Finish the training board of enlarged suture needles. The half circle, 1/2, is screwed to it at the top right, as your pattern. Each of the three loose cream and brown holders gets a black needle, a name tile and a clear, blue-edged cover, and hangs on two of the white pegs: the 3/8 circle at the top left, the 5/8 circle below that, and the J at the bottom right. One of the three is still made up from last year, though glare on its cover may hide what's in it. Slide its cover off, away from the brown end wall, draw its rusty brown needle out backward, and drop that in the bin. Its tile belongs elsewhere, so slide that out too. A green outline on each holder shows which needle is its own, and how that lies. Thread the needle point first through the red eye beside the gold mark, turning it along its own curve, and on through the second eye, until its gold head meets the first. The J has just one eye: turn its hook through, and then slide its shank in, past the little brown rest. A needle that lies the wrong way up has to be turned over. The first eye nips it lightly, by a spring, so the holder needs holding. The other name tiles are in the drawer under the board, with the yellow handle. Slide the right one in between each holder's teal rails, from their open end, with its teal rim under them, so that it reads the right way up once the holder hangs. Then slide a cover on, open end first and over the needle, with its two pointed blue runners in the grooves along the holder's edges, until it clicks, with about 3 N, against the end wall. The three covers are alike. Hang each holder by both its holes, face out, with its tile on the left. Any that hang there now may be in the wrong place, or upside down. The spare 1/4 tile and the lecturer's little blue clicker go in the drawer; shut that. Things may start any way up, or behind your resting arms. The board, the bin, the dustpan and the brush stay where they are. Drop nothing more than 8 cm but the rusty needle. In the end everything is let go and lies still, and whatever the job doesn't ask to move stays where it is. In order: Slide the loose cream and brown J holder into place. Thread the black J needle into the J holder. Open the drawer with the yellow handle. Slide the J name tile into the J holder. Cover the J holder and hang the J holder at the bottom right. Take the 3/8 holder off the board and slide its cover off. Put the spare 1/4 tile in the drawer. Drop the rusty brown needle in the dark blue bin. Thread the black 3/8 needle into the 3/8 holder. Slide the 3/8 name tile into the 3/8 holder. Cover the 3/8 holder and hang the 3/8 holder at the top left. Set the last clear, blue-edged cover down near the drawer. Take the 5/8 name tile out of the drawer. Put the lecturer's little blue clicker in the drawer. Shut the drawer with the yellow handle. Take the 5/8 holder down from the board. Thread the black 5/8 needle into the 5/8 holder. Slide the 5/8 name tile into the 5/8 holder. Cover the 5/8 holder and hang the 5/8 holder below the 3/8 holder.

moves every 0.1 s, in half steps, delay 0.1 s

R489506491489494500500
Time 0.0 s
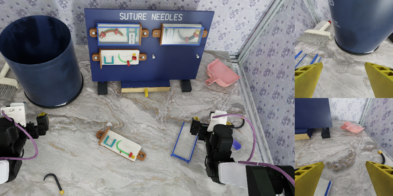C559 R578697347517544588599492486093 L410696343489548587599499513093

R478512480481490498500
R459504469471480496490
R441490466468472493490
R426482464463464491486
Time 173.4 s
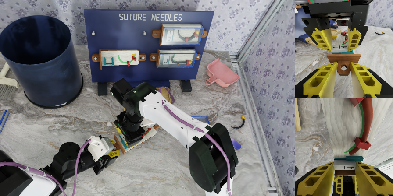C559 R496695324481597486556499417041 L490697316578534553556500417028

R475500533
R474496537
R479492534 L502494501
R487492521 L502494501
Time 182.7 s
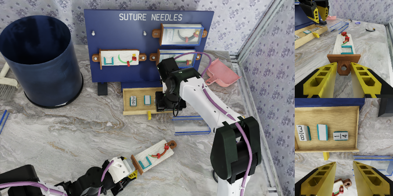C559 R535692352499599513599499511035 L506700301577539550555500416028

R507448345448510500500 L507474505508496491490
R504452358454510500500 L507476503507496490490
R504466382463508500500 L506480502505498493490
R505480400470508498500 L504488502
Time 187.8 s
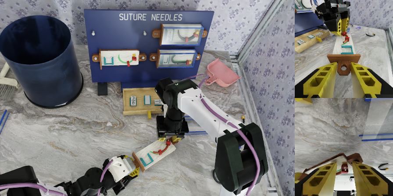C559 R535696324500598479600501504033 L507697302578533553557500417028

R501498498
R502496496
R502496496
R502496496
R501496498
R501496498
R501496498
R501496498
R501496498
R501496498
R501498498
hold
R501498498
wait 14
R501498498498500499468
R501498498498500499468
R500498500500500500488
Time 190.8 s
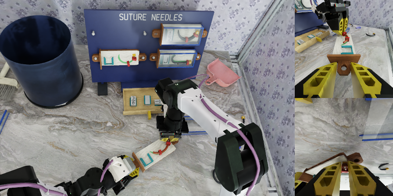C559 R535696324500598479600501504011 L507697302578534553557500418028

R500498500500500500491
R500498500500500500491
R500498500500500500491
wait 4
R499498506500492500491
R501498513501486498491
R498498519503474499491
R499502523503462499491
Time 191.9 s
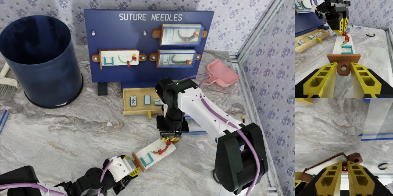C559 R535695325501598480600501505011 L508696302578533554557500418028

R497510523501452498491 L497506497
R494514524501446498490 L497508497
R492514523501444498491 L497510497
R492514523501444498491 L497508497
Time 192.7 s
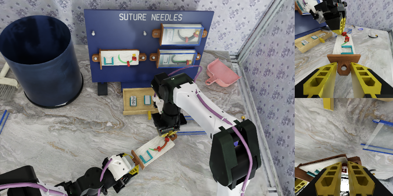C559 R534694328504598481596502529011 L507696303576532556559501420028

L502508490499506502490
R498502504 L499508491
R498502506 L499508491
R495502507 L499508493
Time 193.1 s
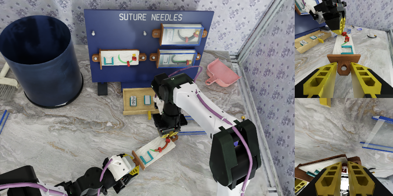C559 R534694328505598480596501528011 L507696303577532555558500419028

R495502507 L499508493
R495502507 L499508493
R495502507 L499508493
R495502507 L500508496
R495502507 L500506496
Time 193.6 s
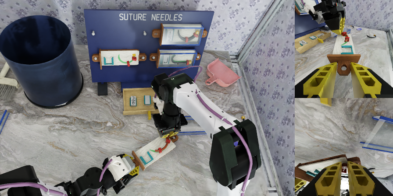C559 R534694327505598480596501530011 L507696303577532555558500418028

R495502507 L500506496
R497502507 L499506497
R498504506506504502491 L499506497
R498506504505506504491 L499506497
R498506504506508502491
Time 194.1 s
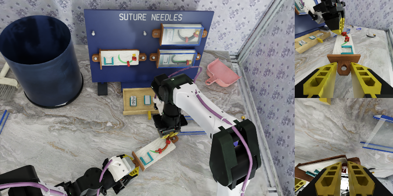C559 R535695327505598479596501530011 L507696302578532554557501418028

R498500504507510503491
R499494508507510503491 L500496504
R499492508507510503491 L500494504
R498490514507502503491 L499492506
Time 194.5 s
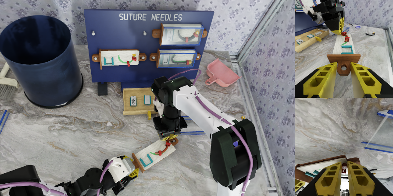C559 R535696326505597478596502529011 L507697302578534553556500417028

R498490519508494501491 L500492504
R496490524508482501491 L500492504
R493492532508470501491 L500492504
R492492534508462501491 L500492504
R492496534506458501491 L501494503
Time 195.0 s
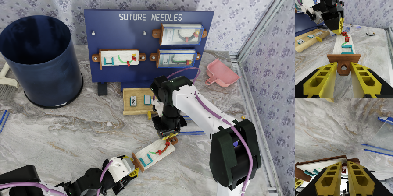C559 R534696327505598480593503537011 L507697302577533554557501418028

R495500526503464497491
R500502522502468496491 L503498497
R503502514502478496491 L504498495
R503502512500488496491 L504498495
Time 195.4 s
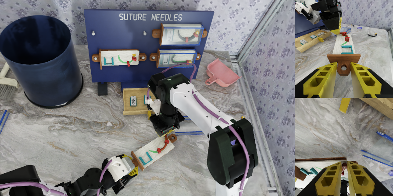C559 R532695330506598483586504552011 L507697303577533555558501419028

R506502511500494496491 L503498497
R506502511501496494491 L503500497
R506502511501498494491 L503500497
R506502511501498494491
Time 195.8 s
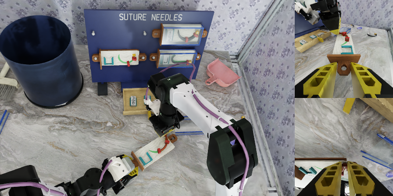C559 R532695330506598483584504555011 L507697303577533555558501419028

R504502510
R505502509
R504500506
R504500506
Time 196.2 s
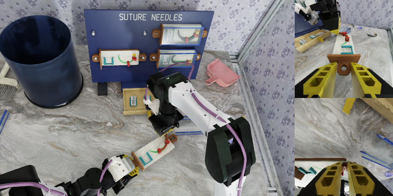C559 R532695330507598482583504555011 L507697303577533555558501419028

R504500506
R504502506
R502502505
R502502505
R502502505
R502502505
R502502505
R502502505
R502502505
R503500503
R503500503
R501500503
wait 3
R501502509
R503502514
R497502518503486499491
R493500521504474500491
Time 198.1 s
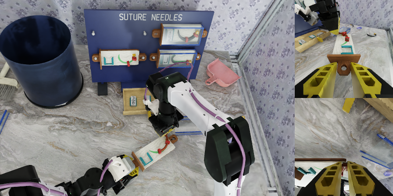C559 R532696330509598481582503557011 L507697302577533555558501418028

R490498524506462501491
R489498526506458501491
R487498525506454501491
R487498525506452502491
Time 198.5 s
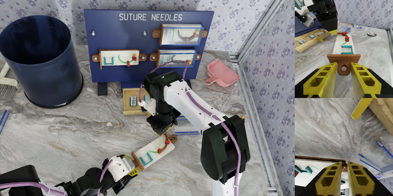C559 R532696333513598484572502570011 L507697302577533554557500418028

R479500513500452504491
R479500513500450504491
R478498510500450504491
R476498510503450503491
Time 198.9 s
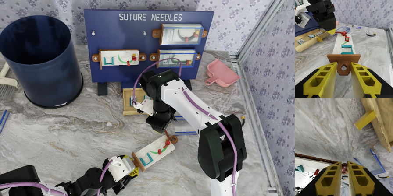C559 R530696335516598488555502584011 L507697302577533554557500418028

R476498510503448503491
R476498510503448503491
R475498509500448504491
R475498509500448504491
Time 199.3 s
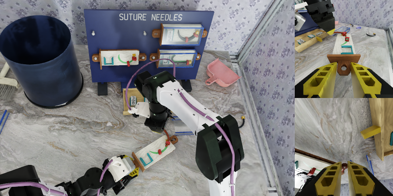C559 R528696336518598493531501595011 L507697302578533554557500418028

R475498507500448504491
R473500506503446503491
R474500504503446503491
R474500504503446503491
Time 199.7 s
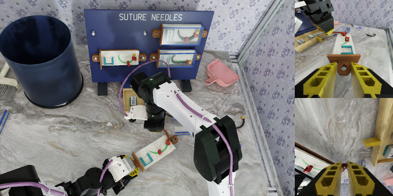C559 R525696338519598499508500600011 L508697301578534552556500417028

R478500495496456505491 L498496506
R488498482488462502491 L486490527505486498490
R496498483487474501491 L484488532505484498490
R501498487485482500491 L486488529505484498490
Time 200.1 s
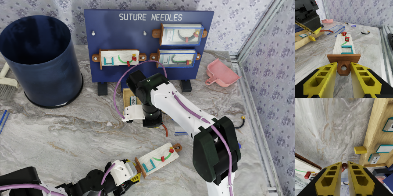C559 R522696342517598507491495599011 L509698298581535547551499414028

R503502482485490500491 L486488527503486497490
R506512475482494497491 L491488522503488497490
R509518463480496496491 L494488515503492497490
R509518463480496496491 L499490508502496496490
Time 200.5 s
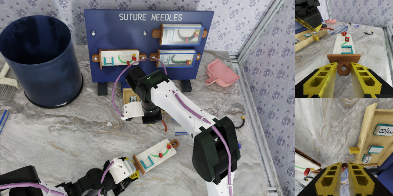C559 R521694344516598510486492599011 L508698301578535552555500417028

R509516463480498496491 L500490504
R509514463479498498491 L501490503
R509514463479498498491 L504490502
R509512465482498497491 L504490500
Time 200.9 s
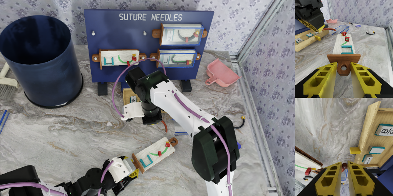C559 R521694344517598509485494599011 L507698301578535552556500417028

R504508469486500498491 L503492499
R503506477489500500491 L503494499
R504508484493502501491 L503496499
R502506490 L503496499
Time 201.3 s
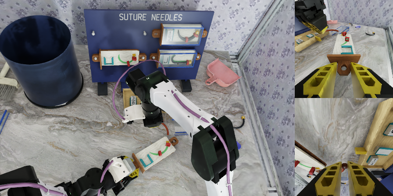C559 R522695341518598503484499599011 L507697301578534553556500417028

R500504496 L503496499
L503496499
R498498504
R498498504
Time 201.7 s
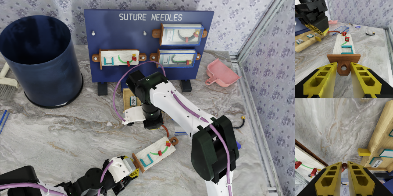C559 R523696339518598501484502599011 L507697301578534553556500417028

R498498504
R498498504
hold
R498498504
R498498504
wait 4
R503478499500500500490
R505458493499500497490
R496424498503500503490
R488396503509500508490
R463386517528514527490
R440384523543526542490
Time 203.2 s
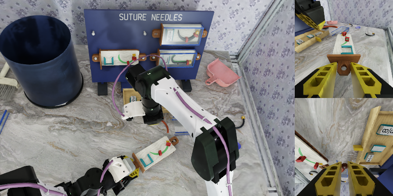C559 R521688342515599504485498599011 L507697301578534553556500417028

R419376527553536559490
R400368536561542571490
R390370540561544582490
R387370546558544588490
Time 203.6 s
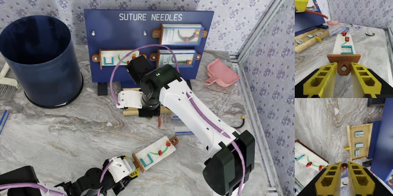C559 R513673343496597525504476597011 L507697301578534553556500417028

R386366549555542595490
R384354553555540601490
R382340552552534609490
R383328550549530614490
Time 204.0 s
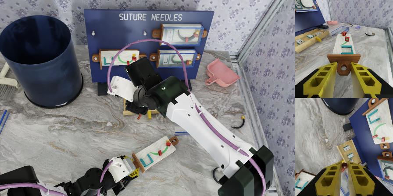C559 R500663348471583547535463586011 L507697301578534553556500417028

R385318547547524620490
R387310541543518623490
R392304535541510624490
R397294528540504626490
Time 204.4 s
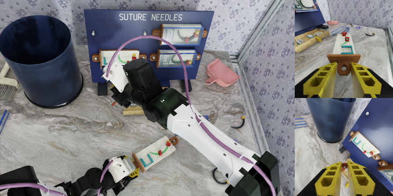C559 R486651354448557564562473574011 L507697301578534553556500417028

R406300523535498621490
R412314517531494615490
R421348512526488602490
R431374510520486591490
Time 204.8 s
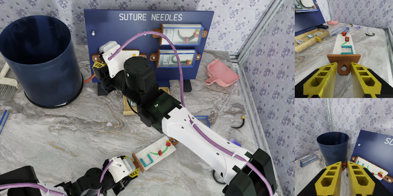C559 R473632359431519570571499570011 L507697301578534553556500417028

R445382503518486580490
R455378498518486571490
R468376493520488561490
R477382488519490552490
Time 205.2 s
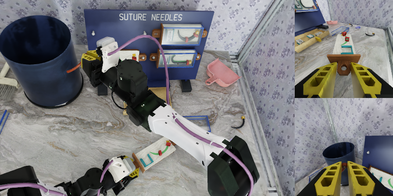C559 R464629362427500568567519572011 L507697301578534553556500417028

R487402486519492538490
R489416485518494529490
R492426483517494522490
R491430485517496520490
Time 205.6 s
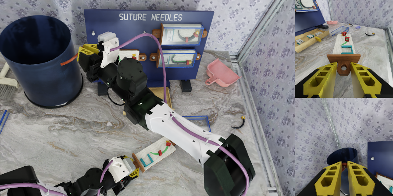C559 R463624363426492567564525573011 L507697301578534553556500417028

R491432485517496520490
R491434485517496520490
R495440487516496518490
R499456491512498514490
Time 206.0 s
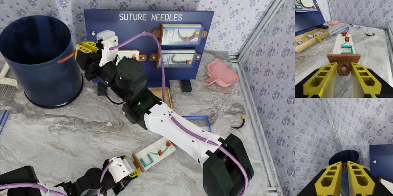C559 R462619361426485565561526575011 L507697301578534553556500417028

R502470494509500508490
R501486498505500504490
R501494498
hold
